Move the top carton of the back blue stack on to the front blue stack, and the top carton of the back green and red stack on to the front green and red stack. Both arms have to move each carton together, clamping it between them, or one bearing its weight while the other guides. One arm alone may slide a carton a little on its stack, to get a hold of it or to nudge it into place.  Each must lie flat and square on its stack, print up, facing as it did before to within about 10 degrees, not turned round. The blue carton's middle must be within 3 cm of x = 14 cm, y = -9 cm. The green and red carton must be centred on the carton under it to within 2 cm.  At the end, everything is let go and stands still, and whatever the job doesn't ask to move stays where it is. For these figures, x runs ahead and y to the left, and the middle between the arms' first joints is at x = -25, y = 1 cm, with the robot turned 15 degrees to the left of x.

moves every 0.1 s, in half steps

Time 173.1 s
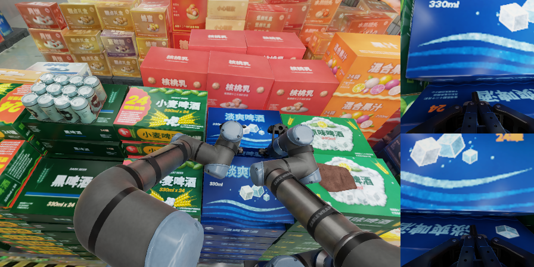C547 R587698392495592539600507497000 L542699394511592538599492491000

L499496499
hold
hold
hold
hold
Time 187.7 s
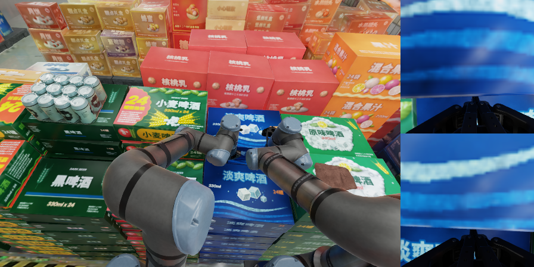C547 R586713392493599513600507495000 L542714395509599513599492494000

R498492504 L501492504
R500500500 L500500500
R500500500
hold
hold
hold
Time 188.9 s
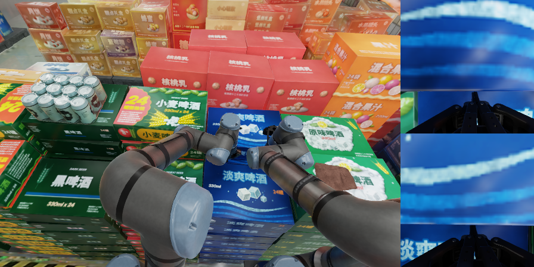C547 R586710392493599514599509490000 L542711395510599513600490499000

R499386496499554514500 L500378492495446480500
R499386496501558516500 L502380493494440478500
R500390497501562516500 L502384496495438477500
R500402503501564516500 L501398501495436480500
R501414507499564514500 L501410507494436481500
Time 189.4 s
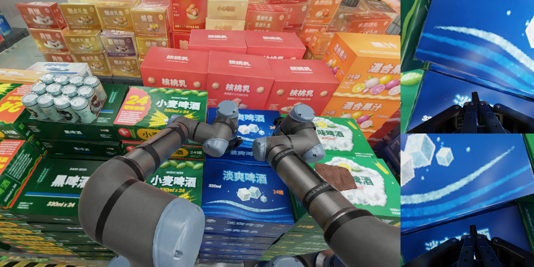C547 R586694392490598517591516461000 L542694394516597515594480529000

R500424521498566515500 L502422520494436484500
R501430534496566514500 L503428533492434485500
R502436550496566514500 L505436550491434487500
R503440562495566513500 L505440563491434487500
R503454562495558513500 L504454564491442490500
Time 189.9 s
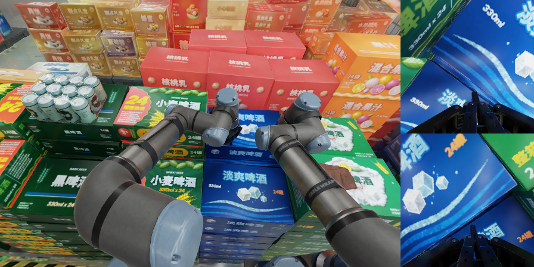C547 R586683397489597519571522433000 L543683400519597517577475559000

R503464560495550510500 L503466560492450491500
R503472554497544508500 L503474554493456493500
R503478548497538508500 L502480550495462494500
R503482548498536507500 L503484548495464494500
R503484548497536506500 L503486548495464494500
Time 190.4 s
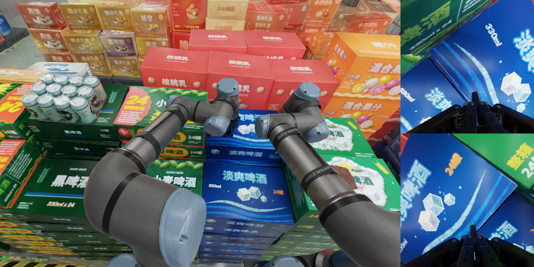C547 R587678405489597521552524418000 L543678408519596519560474576000

R503486548495536507500 L502488550495464494500
R504490543497534506500 L502490544495468494500
R504492543495534507500 L502492544495466494500
R502494544497536508500 L501494545493464493500
R503494545497538508500 L502496547493460493500
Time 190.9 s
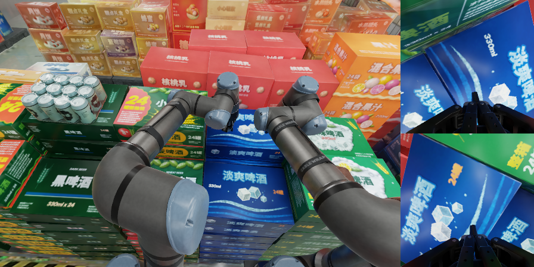C547 R587677412489597521536524410000 L544676415519596520544474586000

R502496538498532507500 L501498537495468494500
R502496538498532507500 L502498538495468494500
R502496541498534507500 L502498538495468494500
R502496544497536508500 L502498544493464493500
R502496538498530507500 L501498537495470494500
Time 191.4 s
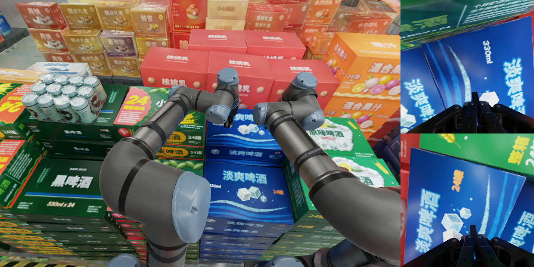C547 R588676418489597522518524405000 L544675421519596520527475593000

R501496540497532508500 L502500538495468494500
R502498541497532508500 L504500540495468491500
R501498545497536508500 L502500544495464491500
R501498540498532507500 L502500538496470493500
R502498541498532507500 L502500541495468494500
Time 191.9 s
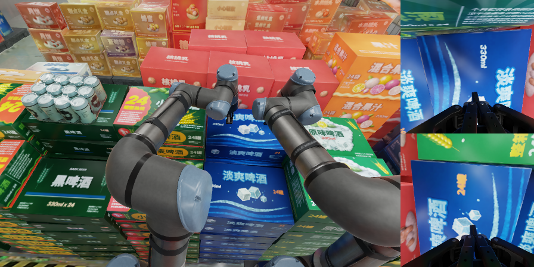C547 R588675424489597523501523403000 L544675427519596521510476597000

R502498541497534508500 L504500543495468494500
R503498545497536508500 L503500545493464493500
R502498541498532507500 L502500541495468494500
R502500541497532508500 L502500541495468494500
R502500544497532508500 L501502543495468494500
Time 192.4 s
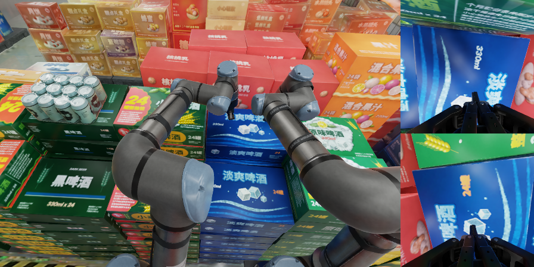C547 R588674430489596524483522404000 L545674433519596522493479597000

R503500545497534508500 L501502545495466491500
R502500541498530507500 L501502540495468494500
R502500541498532507500 L501502543496468493500
R504502543497534508500 L502502544493466493500
R503500545497536508500 L502502547493464493500
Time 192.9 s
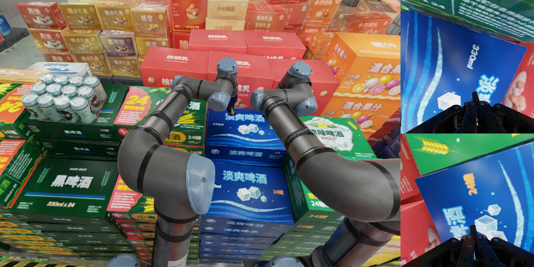C547 R588674436489596525466520408000 L545674439519595523476482595000

R504502543498532507500 L502504541495468494500
R504502543497532508500 L502504541495468494500
R504502543497534508500 L501504543496466493500
R505502547497536508500 L501504545495464491500
R504502540498532507500 L499504541496468493500
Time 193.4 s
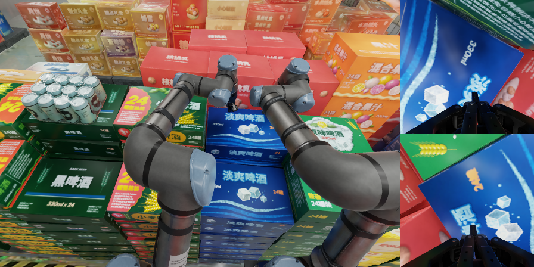C547 R589674443489596526450517415000 L546674445519595524459485590000

R505504541497532508500 L499506541493468493500
R505504541497532508500 L501506543493468493500
R506506546497534508500 L501506545493466493500
R507506540497532508500 L501506540493470493500
R505506541497532508500 L499508541495468491500
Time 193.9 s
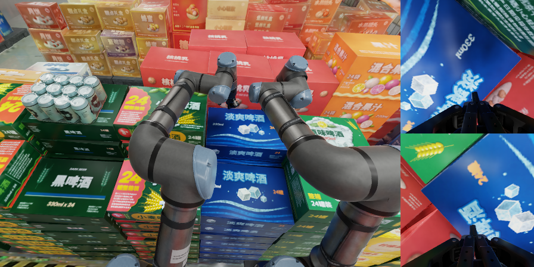C547 R590674449489596527435514425000 L546674452519595525444490582000

R506508543497532508500 L501510543495468491500
R506508546498534510500 L501510545495466491500
R507508540497532508500 L501510540495470491500
R506510543498532510500 L501512543495468491500
R506512543498534510500 L501512543495468491500
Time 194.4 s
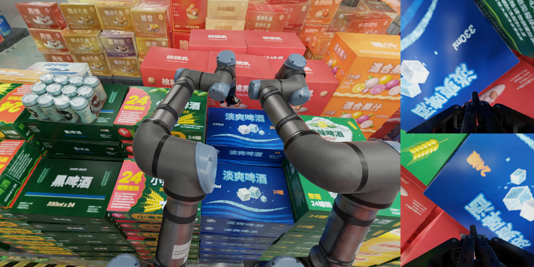C547 R591675455489595528423510437000 L546675458519595526430494572000

R506514546497534511500 L501514545495466491500
R505512541497532508500 L501514540495468491500
R506514543497532508500 L499516541495468491500
R506516543497534508500 L501518543493466493500
R506518543498536510500 L499518544493464493500
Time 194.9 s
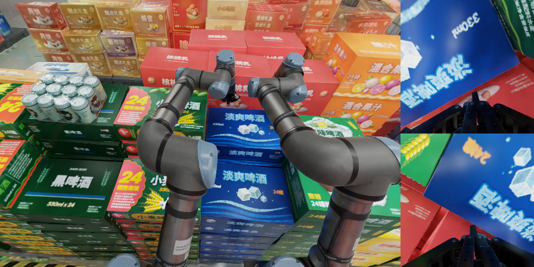C547 R591676462489595528413505451000 L546676464519594527419500559000

R505516538497532508500 L500516538493468493500
R505516538497530508500 L500518538493470493500
R505516536497530508500 L500520535495470491500
R504518534497528508500 L501522534495472491500
R504520531497528508500 L501522531496472493500
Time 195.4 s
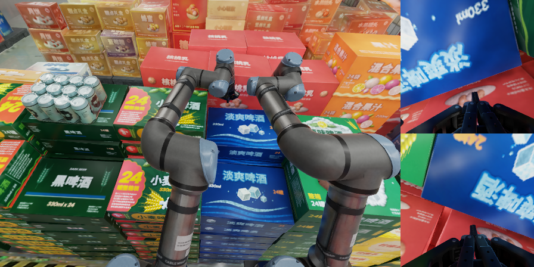C547 R592678467489595529406500465000 L546678470519594527411505545000

R504518529498524507500 L501518528496476493500
R503520524498520507500 L500520524496480496500
R502520520498518504500 L501522518496482496500
R501522516498514504500 L501522516497486497500
R501522513498512504500 L501524513497488497500
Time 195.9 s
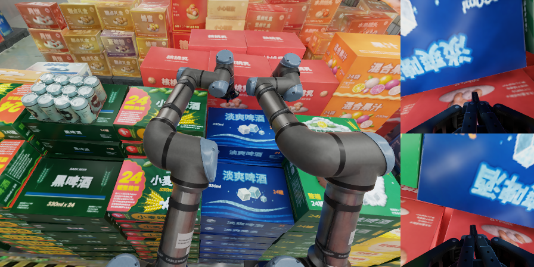C547 R592681470489595529403497475000 L546680473519594528407508535000

R501520513498512504500 L499522511497490497500
R501518510497510503500 L499520511497490497500
R501518510499510501500 L501520510499490499500
R500516508499508501500 L500518508499492499500
R500516508499508501500 L501518507499492499500
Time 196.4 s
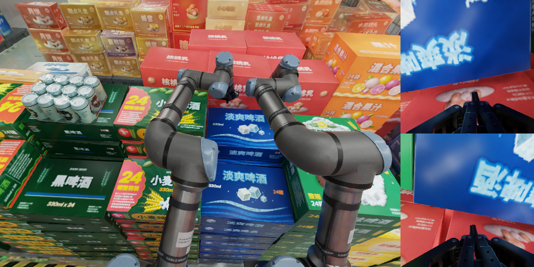C547 R593683472490595529402495480000 L546683474519594528405510531000

R500514508499506501500 L501516507497494500500
R500514508 L500516506497494500500
R498512507499504501500 L500516506
R500512506 L500514506
R500512506499504501500 L500514506497496500500
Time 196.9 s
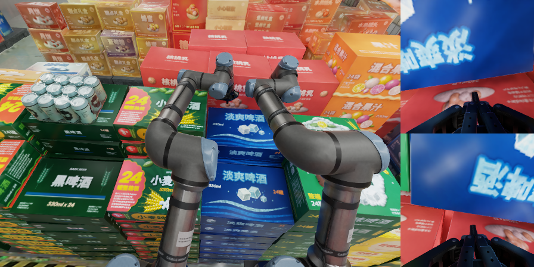C547 R593685473490595529402495483000 L546684475519594528405511528000

R500512506499506501500 L500514506
R500510506 L498514504499494499500
R500510506 L498514504
R500510506499504501500 L498512504
R500510506499504501500 L500514503499496499500
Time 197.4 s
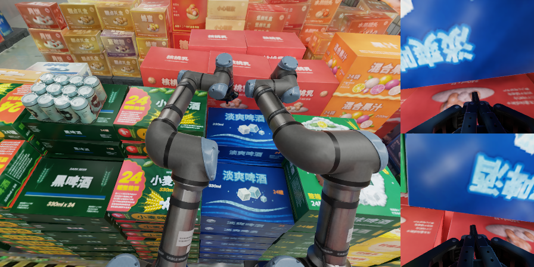C547 R593686473490595529401494485000 L546685476519594528404512526000

R500512506499504501500 L501514504497496500500
R500510506500504503500 L501514504
R501510504 L500512503
R500506503 L501508501
R500506503 L500508500
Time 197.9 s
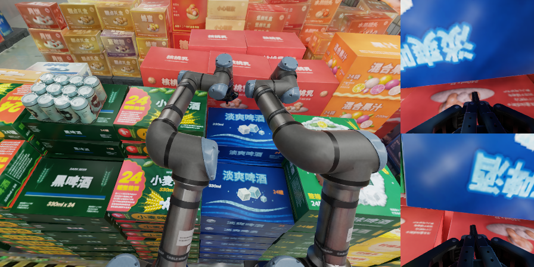C547 R593686474489595529401493487000 L546686477519594527404512524000

R500508500 L500508500
R500506500 L500506500
R500506500 L500506500
R500504500 L500504500
hold
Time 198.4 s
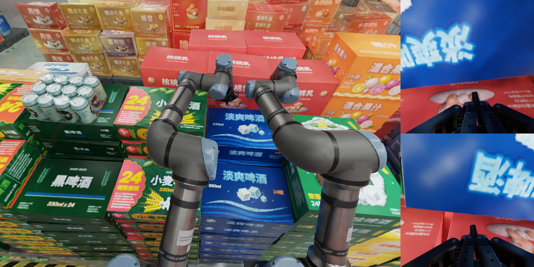C547 R593687474489595529401492487000 L546687477519595527404512524000

hold
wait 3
R500510500 L500510500
R500524500 L500524500
R500532500 L501532501
R499542501 L501542501
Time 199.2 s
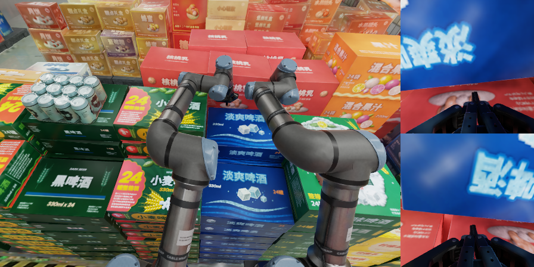C547 R593689474489595529401492487000 L546689477518595527404512524000

R499546501 L501544501
R499544499 L500544497
R499542496 L500542494
R499532490 L501534489
R498524486 L499526484
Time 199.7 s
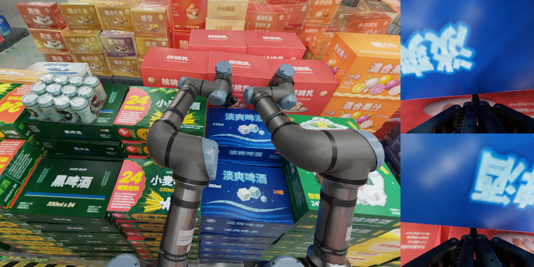C547 R593696474489595529401492487000 L546696476518595527404512524000

R498518483 L499514482
R497510481 L498504480
R497504479 L498504477
R497506476 L500506473
R498508474 L501506475
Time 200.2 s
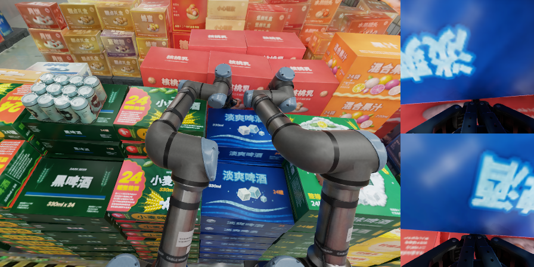C547 R592697472489595530401493487000 L546697474518594528404512524000

R498508474 L503506473
R497508473 L503508473
R497510473 L503508473
R497508476 L503508476
R497504481 L504506483
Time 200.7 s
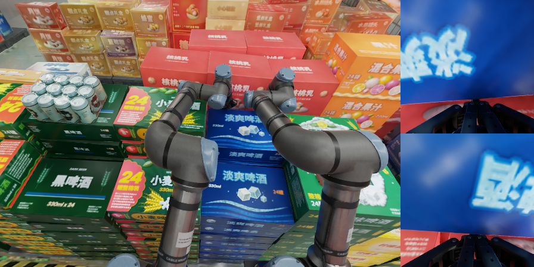C547 R592697471489595530401493487000 L546697473518594528404512524000

R497494484 L505496485
R498484489 L503484489
R497460494 L505456493
R497434497 L504430496
R497438500 L504434499
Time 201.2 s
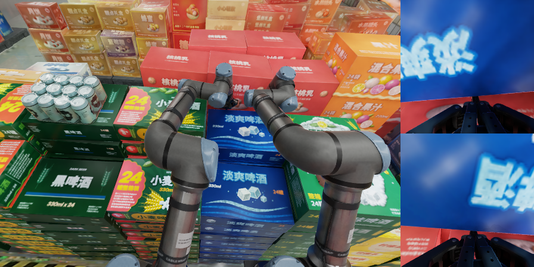C547 R592694469489595529401493487000 L546694472518595527404512524000

R497450503 L501446501
R497468503 L501466501
R497482503 L503482500
R500500500 L500500500
R500500500 L500500500
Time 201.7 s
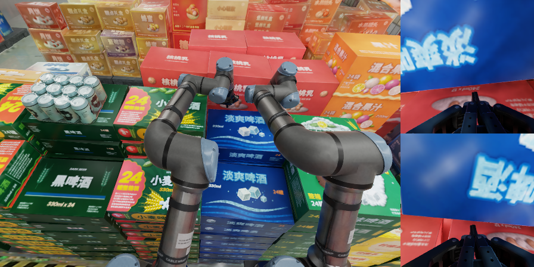C547 R592690470489595529401493487000 L546688472518595527404512524000

hold
L500504500
L500506500
L500506500
L500506500
L500506500
L500506500
L500506500
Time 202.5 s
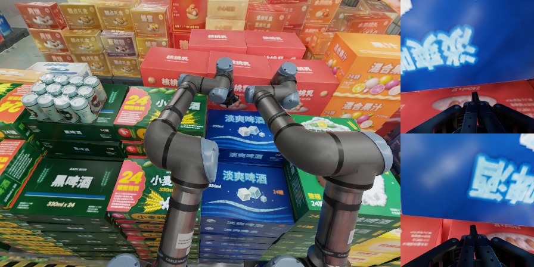C547 R592690469489595529401492487000 L546689472518595527404512524000

L500504500
hold
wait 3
R496464493499498501500 L496458493501504499500
R492430485500494503500 L495416486502510496500
R488398478501490504500 L493380477502514493500
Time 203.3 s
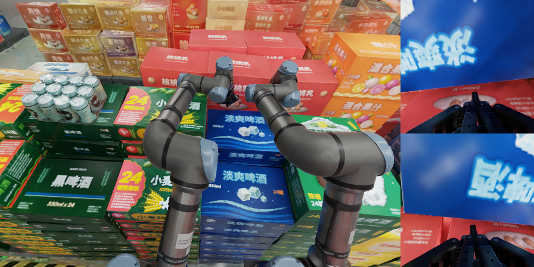C547 R592687469488595529401492486000 L546685471519594527404512526000

R483380472503488506500 L492356470503518492500
R476376468504486507514 L486350467505520490514
R469378466504484510505 L479350465505520490505
R448382466505480512513 L453352467503522489513
R429386467505478512513 L432354470505524487513
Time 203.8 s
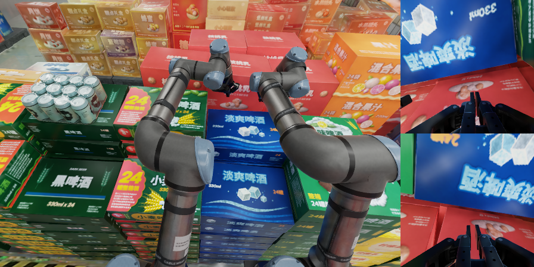C547 R588669464482594529403488478009 L543664467527593526408517535008

R430408474504480510510 L430382477505520490516
R436430480504484507515 L434410484503516492511
R447450486503488506510 L444436489503512494513
R454462491503490506509 L452452492502510496508
R458470492501492504500 L456462494502508496505
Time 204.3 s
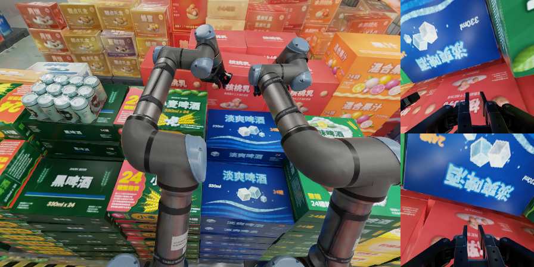C547 R579659461476593529406485471022 L534651464533591525412520543021

R459472494501492504500 L458466495502508496500
R459474494501492504500 L458468495502508496500
R465478494503494503500 L466474496502506496500
R463478495503494503508 L463478495502506496508
R461480495503492503508 L463482495500506497508
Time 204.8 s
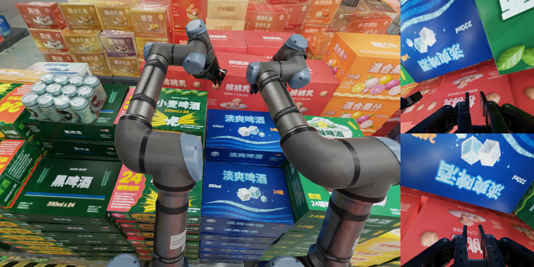C547 R574655460473592529407483467022 L528646464536590525414521547021

R458480495501492504508 L459486497500508497508
R455480495501492504508 L456486496502508496508
R452480495501492504500 L453488496502508496505
R455480495501492504500 L456488496502508496500
R455482495501492504509 L456490496502506496509
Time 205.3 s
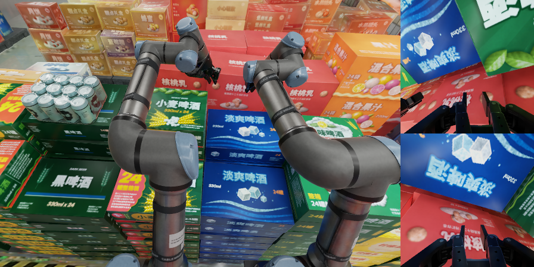C547 R567653460470591529409481463030 L521644463538589524416522550029

R453482496503492506509 L456492496500506497509
R452482498503492506509 L456492496500506497509
R452484498504492504509 L455494495500508497509
R450482499503492503500 L453494496502508496505
R449482498503492503500 L453494496503508497500
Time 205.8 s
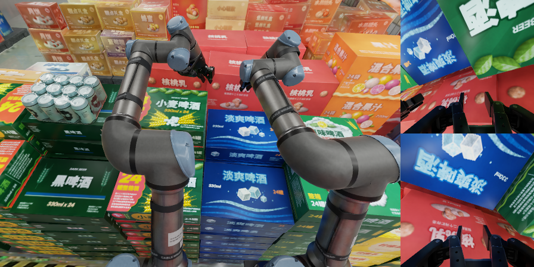C547 R561650459467590528411480460039 L515643463541588523419524553038

R459486499503492503500 L463496498501506499500
R459486499501492504508 L463496498501504499508
R459488499501494504508 L463496498500504497508
R456488499501494504508 L459496497500506497509
R452490500501494504508 L456496496500506497509
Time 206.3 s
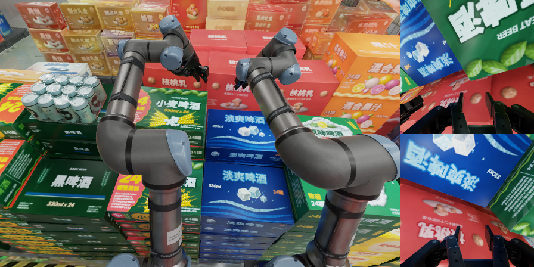C547 R554648459464589528413478456046 L509642463542588523420524556044

R449490500501492504500 L456496496500506497505
R449490500501492504500 L455496498502506496500
R453492502501492501500 L458496498502506496500
R453492502501494501509 L458496498502506496509
R453494502501494501509 L458496498500506497509
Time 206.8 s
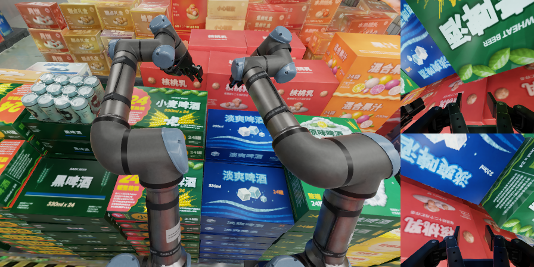C547 R548646459461588528415477453047 L502642462545587522423525558047

R450494502500494503509 L458496498500506497509
R449494503501494504509 L458496498501506499509
R448494502501492504500 L456494499501506499505
R448494502501492504500 L456494499503506497500
R449494503501492504500 L456494499502506496500
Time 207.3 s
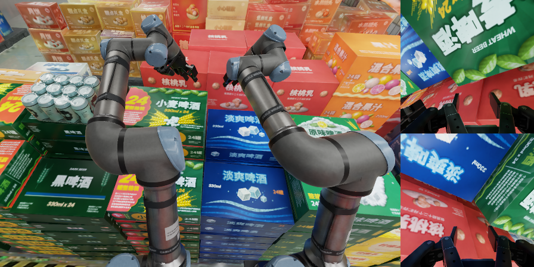C547 R540645459459587527417476450056 L496641462546586521425526561056

R447494505501492504509 L457496501502506496508
R447494505501494504509 L457496501500506497508
R447494505501494504509 L457496501500506497509
R447496505501494504509 L457498501500506497509
R447496505500494503500 L457500504500506497505
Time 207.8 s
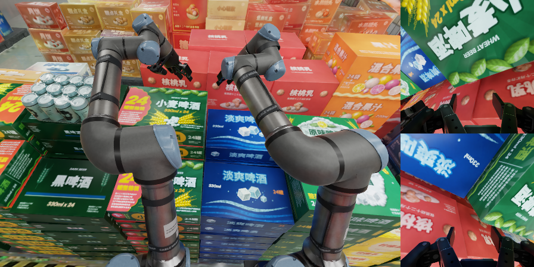C547 R533643459456586526419475447065 L489640462549585520427527563064

R447496505500492503500 L457502504500506497500
R447496505501492501500 L457500504500506497500
R459498502501494501500 L467502503
R459500502501494501508 L470502503500504497508
R457500504500494503508 L470502503500504497509
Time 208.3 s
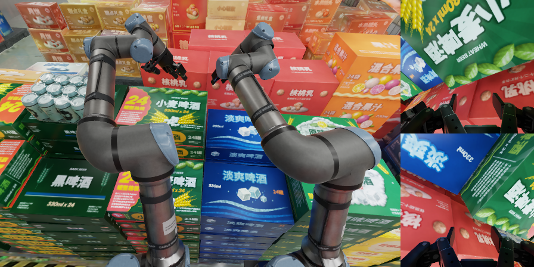C547 R526642460454585525421474444065 L484640462550584519429527565064

R453500505501494504508 L467502503500506497509
R450498505501494504508 L464502505500506497509
R449498506501494504500 L463502504500506497505
R447498505501494504500 L462502505502506496500
R449500506501494504500 L463502504502506496500
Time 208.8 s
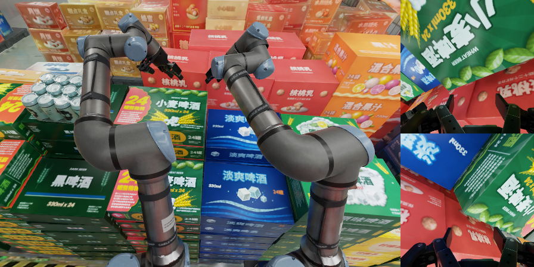C547 R519642460452584524424473441073 L479640463552583518432528567073

R449500506501494504507 L464502505502506496507
R449502506501492504507 L467502505501506499507
R447502507503492503507 L467504505501506499507
R446502506501492501507 L469504507500506497507
R446502506501492501500 L469504507500506497505
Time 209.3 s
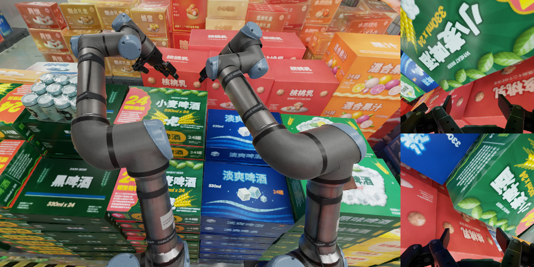C547 R512641461449583523426472438080 L474640463554583517434528570080

R446502506500494503500 L469504507500506497500
R452504506500494503500 L471504507500506497500
R452506506500494503500 L471504507
R452508506500494503500 L473506506500504497500
R450508507500494503500 L474508507500504497500
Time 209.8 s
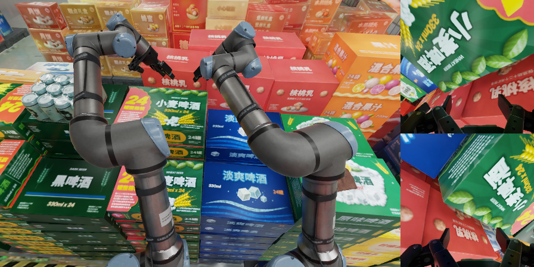C547 R505641462447582522429471436080 L469640464555582516437529572080

R447508507 L474508507500504497500
R447508507503496503500 L474510507500506497500
R447508507503496503500 L474510507500506497500
R447510507 L474510507
R447510507500496503500 L474510507500504497500
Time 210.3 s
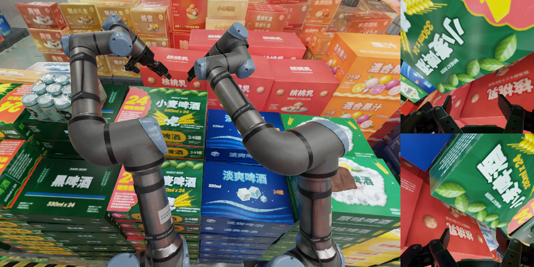C547 R498642463446581522430471434080 L465641465557581515439530573080

R457508506 L478508506
R457510506500496503505 L480510505500504497505
R457512506500496503505 L480512505500504497505
R454514506500494503505 L478514506500504497505
R450514507501494501505 L478514506500504497505
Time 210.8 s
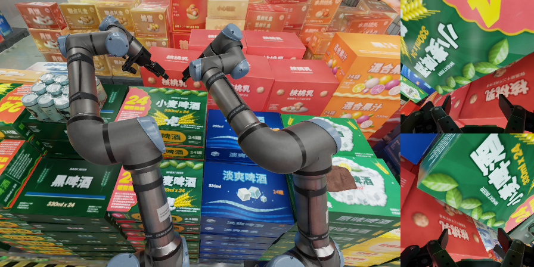C547 R492643463444580520432470433085 L462642466558580514441530575083

R449514509501494501500 L477516507501506499500
R449514509 L477516507
R449514509501494501500 L477516507501506499500
R450514507 L478516506
R450518507501494504500 L478520506500506497500
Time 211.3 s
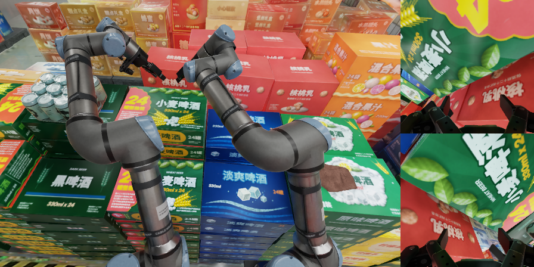C547 R484644465443580520434470431085 L459643467559580513443530576085

R450522507501494504500 L480522505502506496500
R453524508501492504500 L480526505500508494500
R453526508501492504500 L480528505500508494500
R457524506501492504500 L483526505502508496500
R467528505500494503500 L486530505500506497500
